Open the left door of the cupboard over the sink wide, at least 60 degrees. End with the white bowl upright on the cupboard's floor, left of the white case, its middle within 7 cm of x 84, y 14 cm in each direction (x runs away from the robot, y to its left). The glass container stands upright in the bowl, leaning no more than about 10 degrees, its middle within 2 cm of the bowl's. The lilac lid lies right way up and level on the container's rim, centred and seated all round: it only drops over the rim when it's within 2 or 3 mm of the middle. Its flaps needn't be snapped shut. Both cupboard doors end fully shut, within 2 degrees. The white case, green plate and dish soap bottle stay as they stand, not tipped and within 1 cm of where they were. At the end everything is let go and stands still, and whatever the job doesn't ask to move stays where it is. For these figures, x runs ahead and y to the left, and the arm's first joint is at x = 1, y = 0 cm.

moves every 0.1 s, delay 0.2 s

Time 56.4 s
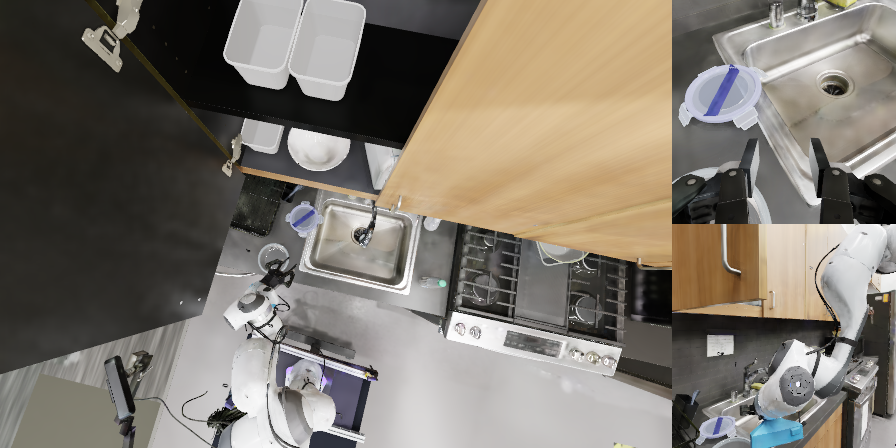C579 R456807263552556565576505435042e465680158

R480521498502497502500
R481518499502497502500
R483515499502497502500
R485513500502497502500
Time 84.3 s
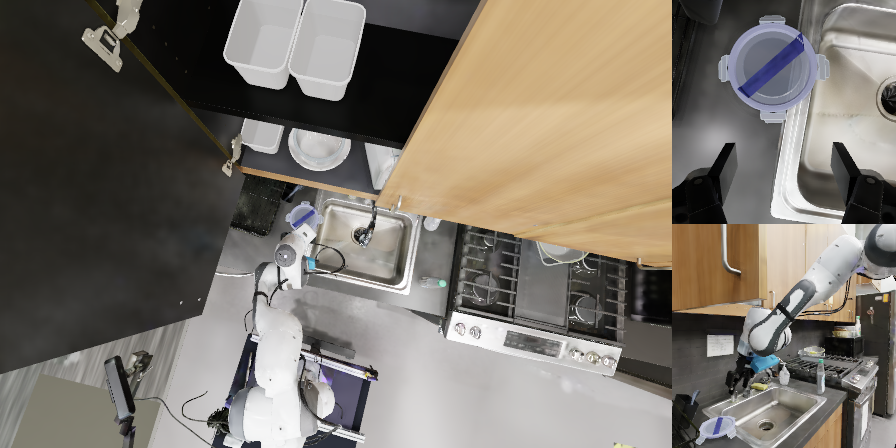C579 R466800293502594534600500495072e469683169

R495540510
R495542510
R496536510
R497532511
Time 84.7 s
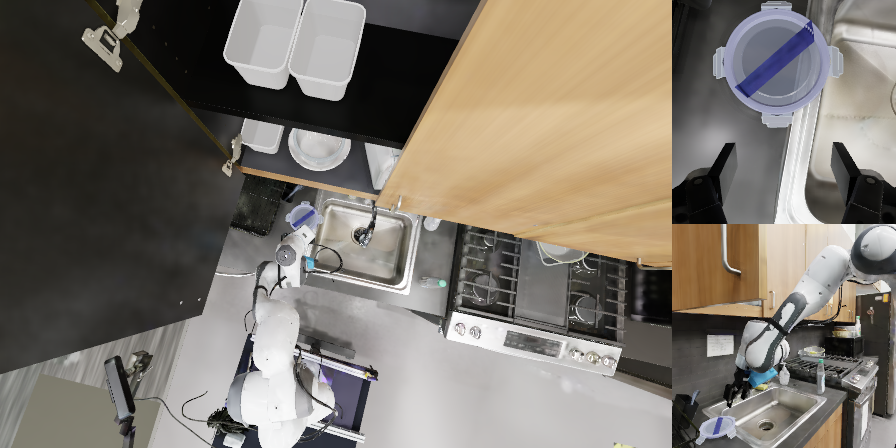C579 R464812294502594534600500495072e466687177

R497527512e501515523
R497522513
R498519512
R499515512
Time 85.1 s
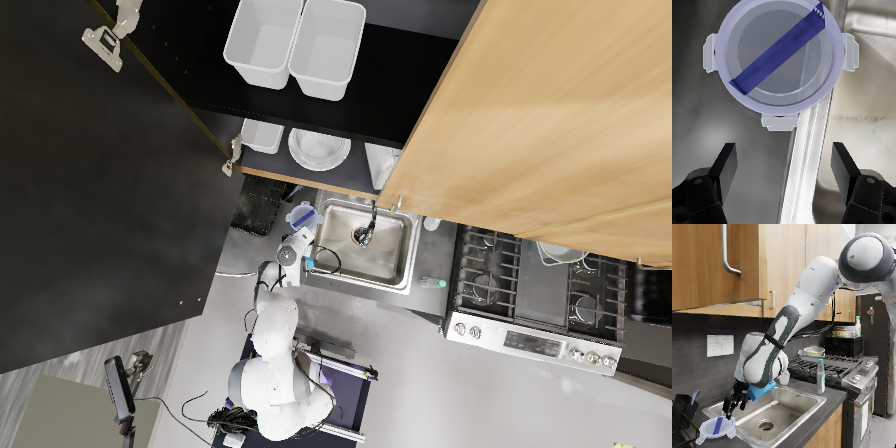C579 R463822294502594534600500495072e464691183

R499512511
R498510510
R498509510
R498509510
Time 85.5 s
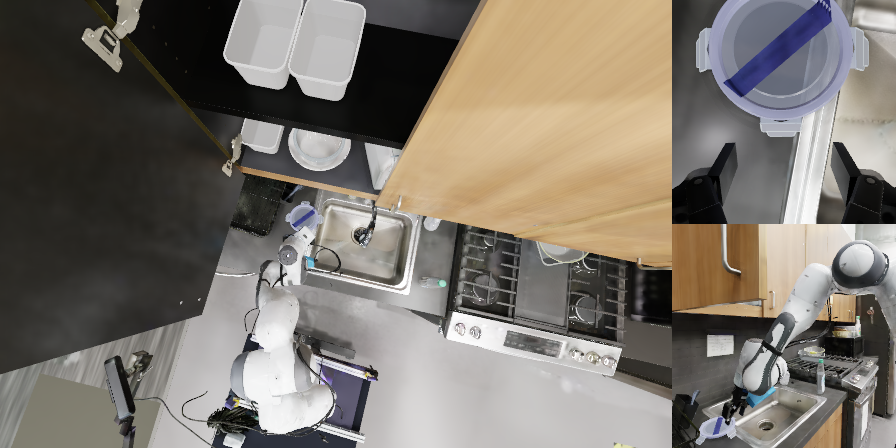C579 R463827295501594534600500496072e464694187

R498509509
R498506509
R498503509
R499501508
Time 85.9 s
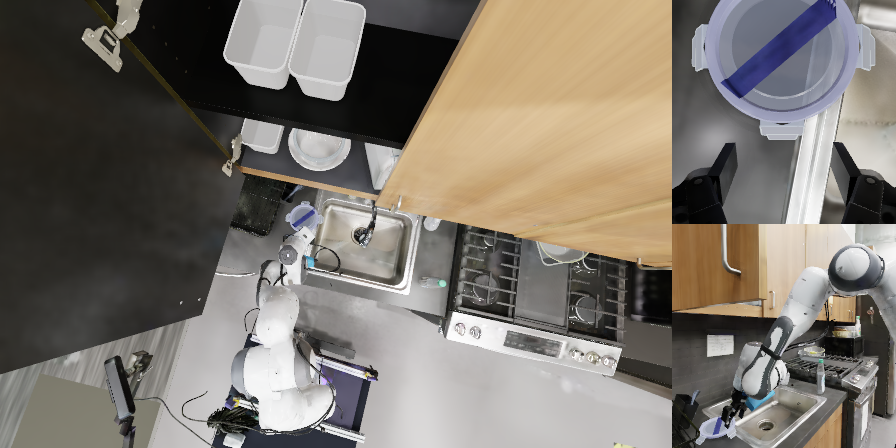C579 R462831295502594534600500496072e464696189

R499499508
R499499507
R499499507
R499499506
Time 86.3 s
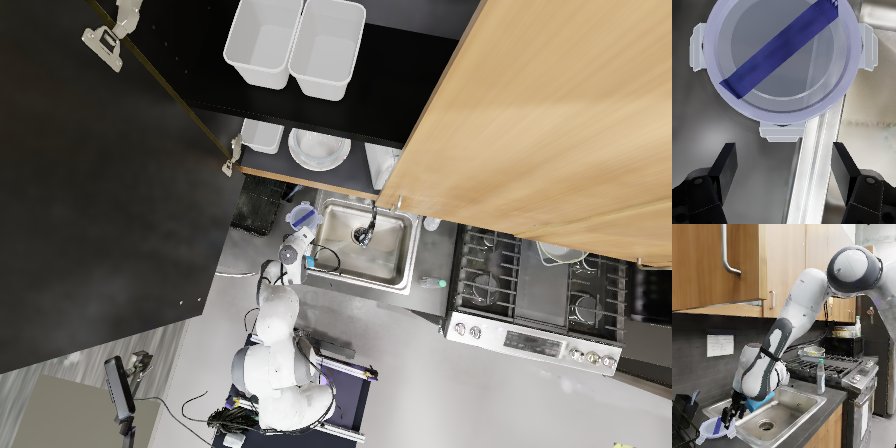C579 R462832296502594534600500496072e464697190

R499500504
R500500502
hold
hold
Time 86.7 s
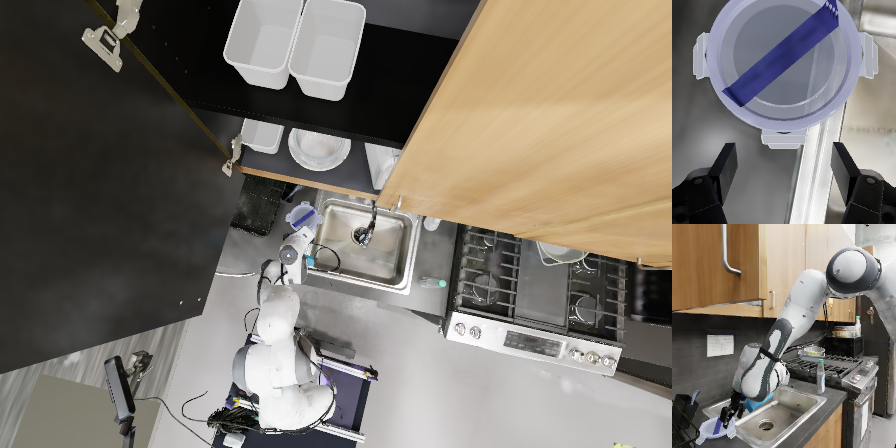C579 R462831297501593536600500496072e464697190

hold
hold
R500507500
R499515500
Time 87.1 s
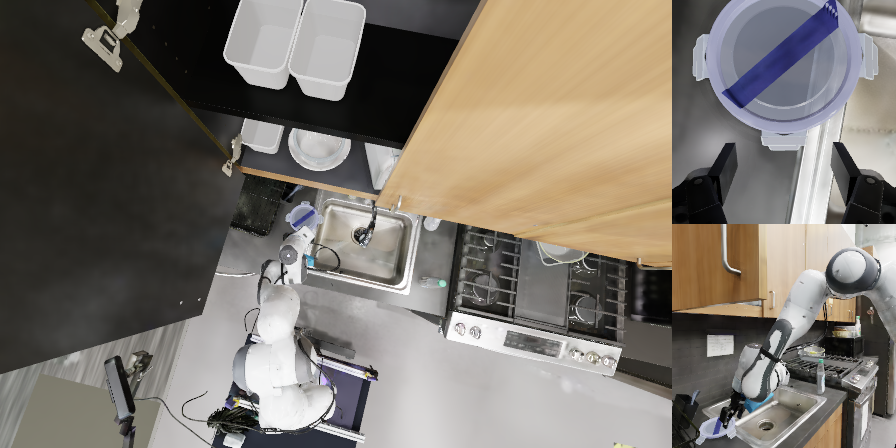C579 R462831297501593536600500496072e464697190

R499520500
R500522500
R500520501
R500514502
R500510502
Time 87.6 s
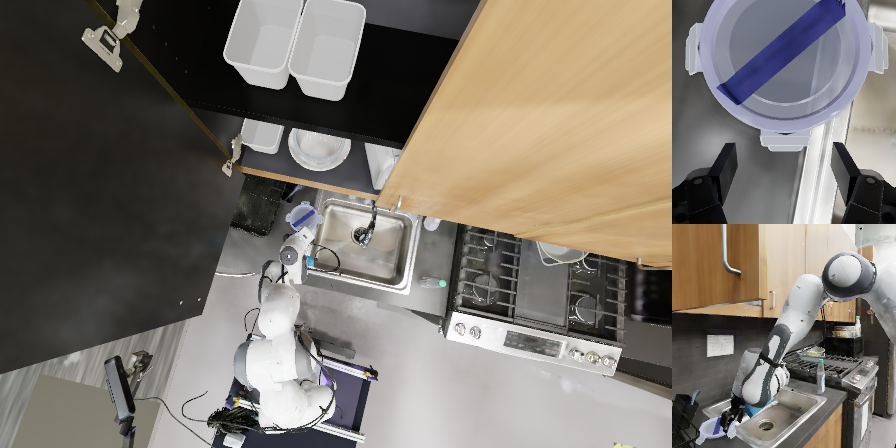C579 R462836297501593536600500496072e464699193

R500508502
R500508502
R500509501
R500510501
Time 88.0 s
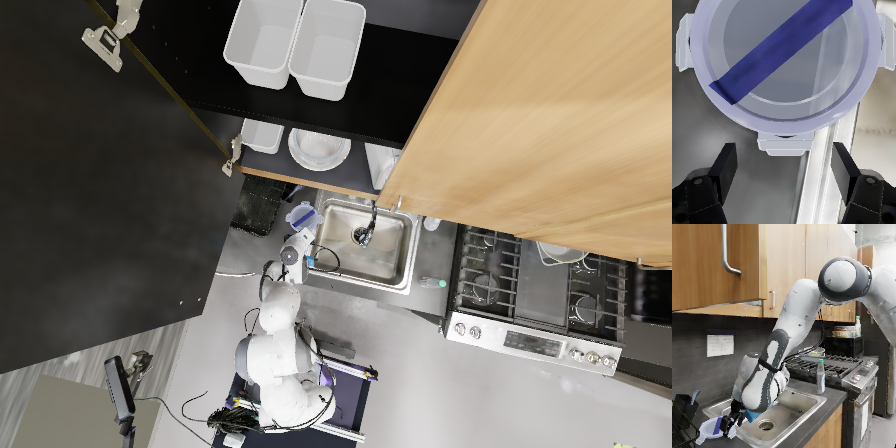C579 R462840297501593536600500496072e464702195

R500508501
R500505501
R500502501
R501501501500501500460
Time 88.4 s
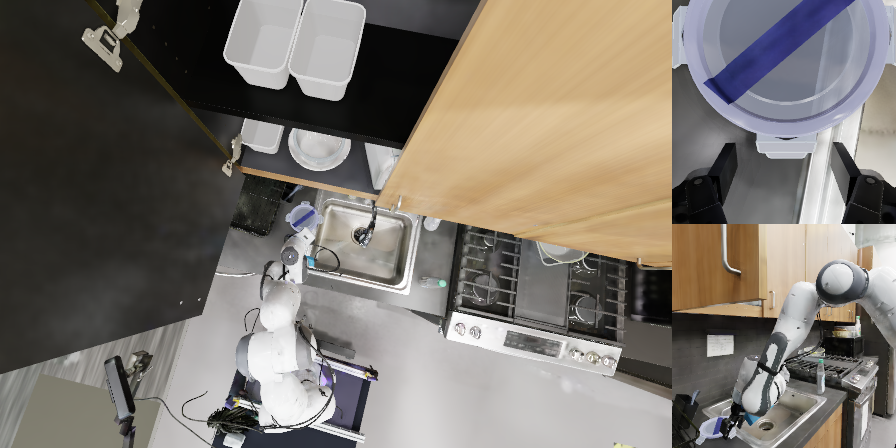C579 R462842297501593536600500496072e464703197

R501500501500501500460
R501500500500501500460
R501500500499500500460
R501500500499500500460
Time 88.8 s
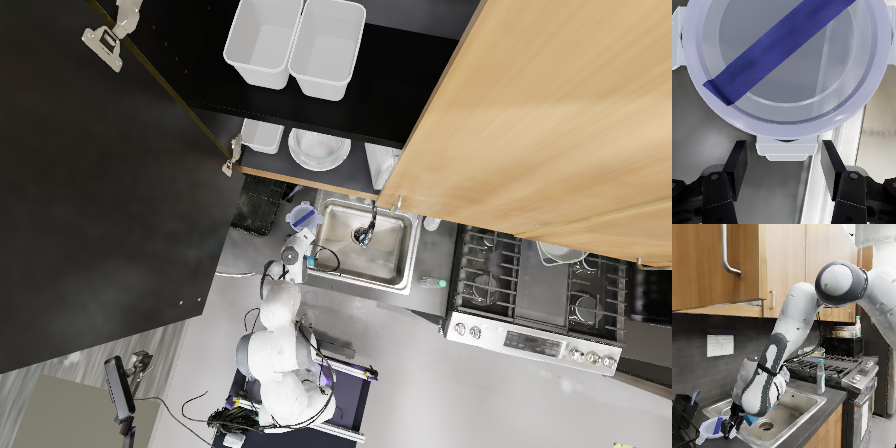C579 R462843297501593536600500496058e463704197

R501500500499500500460
R501500499499500500460
R501500499499500500460
hold
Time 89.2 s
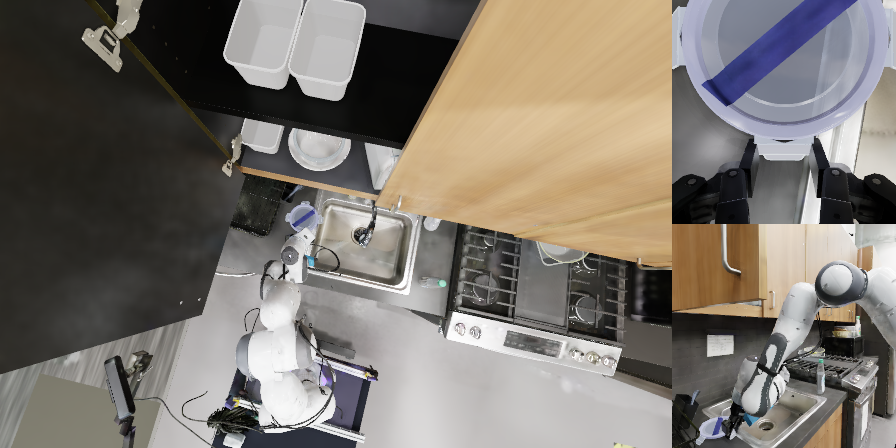C579 R462843298501593536600500495041e463704197

hold
hold
hold
hold
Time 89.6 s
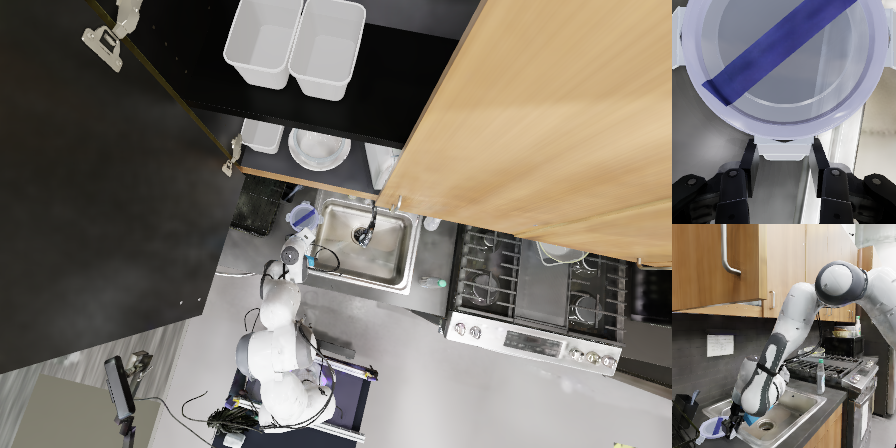C579 R462843298501593536600501495041e463704197

hold
hold
hold
R500489499
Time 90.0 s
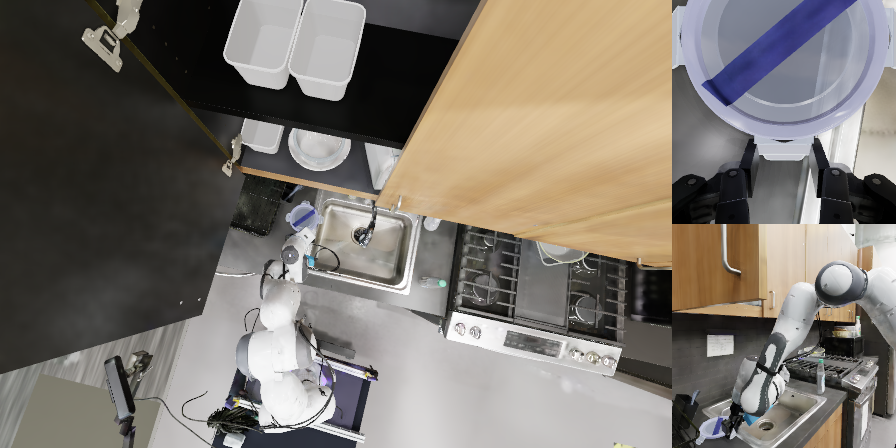C579 R462843298501593536600500495041e463704197

R500477499
R500465499
R500455499
R499446497
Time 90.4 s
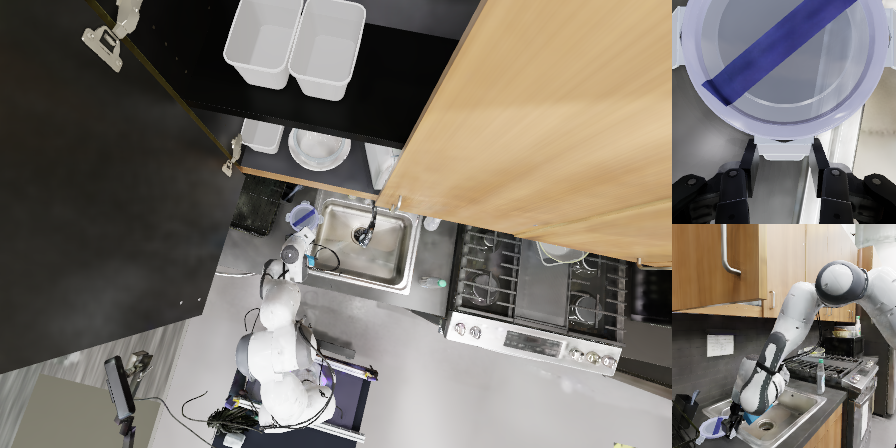C579 R462841298501594535600500495041e464703196

R499441495
R498439491
R499439488
R500434479501502499490
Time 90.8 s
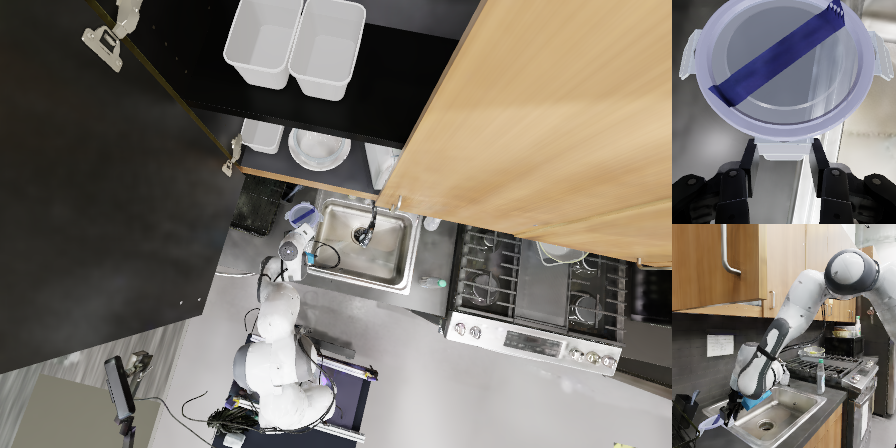C579 R462831300501594535600501495041e464698191

R501428471502504499490
R501423463503507499490
R500420456504509500490
R499441461503508501490
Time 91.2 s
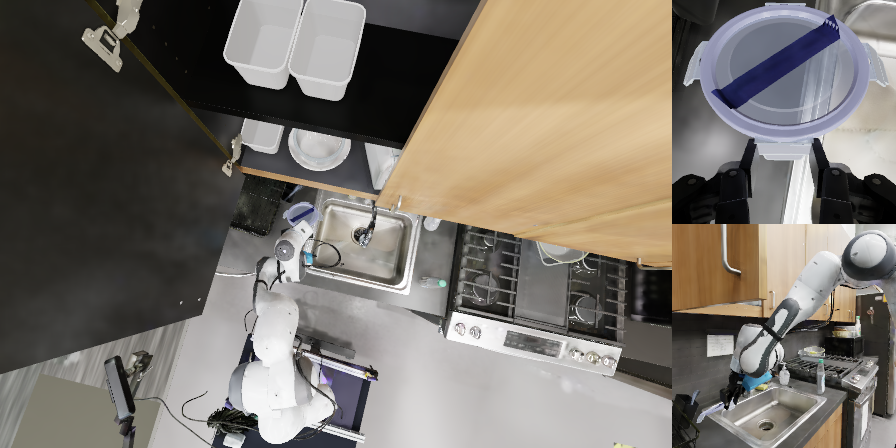C579 R463811299503593536600499495041e466689179

R499442459503508501490
R500441459503508501490
R500433458504509500490
R500425456505510501490
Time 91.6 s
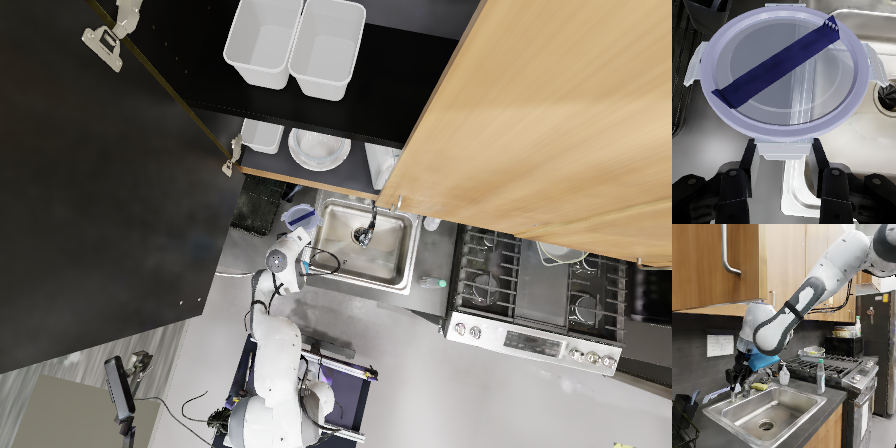C579 R463792290506592538599499488041e471681162

R499421454505510501490
R499420454506510501490
R499420457506510500490
R501421461506511500490
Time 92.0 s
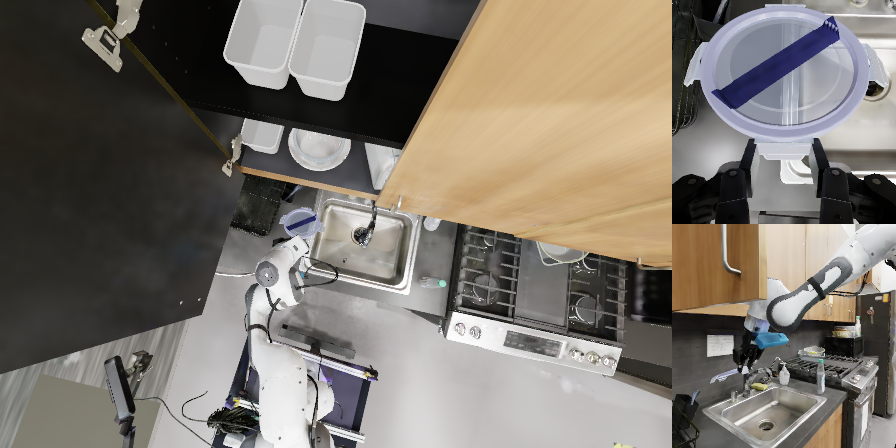C579 R464771281509592539598499480041e478678145

R503421467509510498490
R504420473512509497490
R504418481516507494490
R504417485519506493490
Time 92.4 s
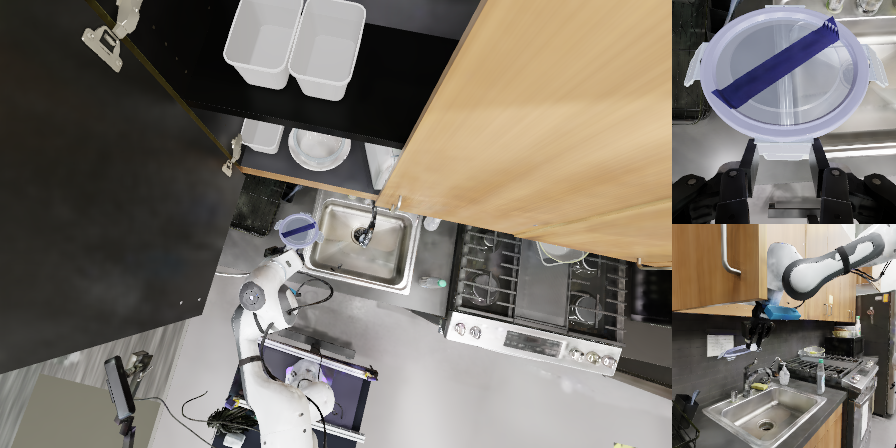C579 R463748270512590542596500473041e483678127

R504417490521506492490
R504416493522505492490
R504416495522505492490
R503416496522505492490
